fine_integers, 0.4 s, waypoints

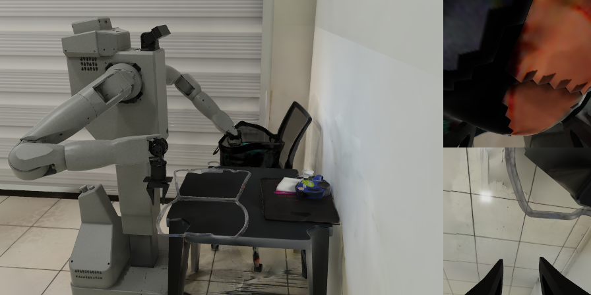R 212 -414 135, -1 -19 -98, 99 14 -4, 33. L 432 438 -87, -2 -18 -98, 8 -98 18, 81. Camera 589 -1689 830, -10 93 -34, 99 11 0
21194,-41394,13461,19760,22806,-2259,3302,43171,43774,-8713,29595,1237,-345,8134

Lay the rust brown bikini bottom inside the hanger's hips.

20931,-41323,13345,19850,22861,-2234,3398,43439,43507,-8700,29595,1225,-291,8225
